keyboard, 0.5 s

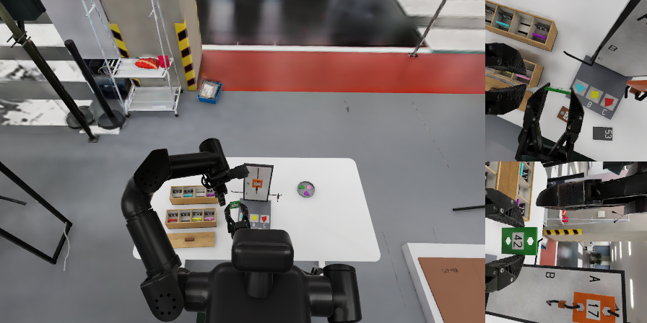R -34 1148 549, -17 17 97, 98 0 17, 44. L -97 1104 544, 0 100 0, 36 0 -93, 17. Camera 1324, 0 82 57, 100 0 0

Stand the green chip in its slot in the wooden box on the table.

R> a39 f16 s3 q7 x44
